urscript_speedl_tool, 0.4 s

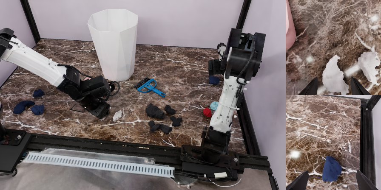R 352 686 892, -3 72 69, 100 1 4, 80. L -172 740 680, 26 88 39, 79 4 -61, 52. Camera 767, 0 69 72, 100 0 0

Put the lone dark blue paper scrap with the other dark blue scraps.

speedl(in_tool([0.000, 0.000, 0.000, 0.00, 0.00, 0.00]), a=5) # right
rq_move(41) # right
speedl(in_tool([-0.058, 0.024, -0.122, -0.08, 0.01, 0.11]), a=5) # left
rq_move(114) # left
